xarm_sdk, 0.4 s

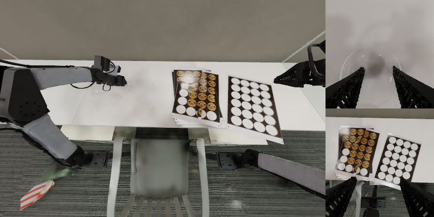R 275 -443 315, 48 0 -88, 0 -100 0, 94. L 492 306 29, 50 -15 -85, -11 -99 12, 63. Camera 53 2 562, 40 0 -91, 1 -100 0
right.set_servo_cartesian([274.7, -442.7, 314.8, -179.8, -28.8, 0.0])
right.set_gripper_position(850)
left.set_servo_cartesian([491.8, 306.4, 28.9, 172.3, -30.9, -2.2])
left.set_gripper_position(567)

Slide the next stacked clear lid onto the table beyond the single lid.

left.set_servo_cartesian([499.3, 320.0, 51.1, 173.4, -34.2, -0.3])
left.set_gripper_position(579)
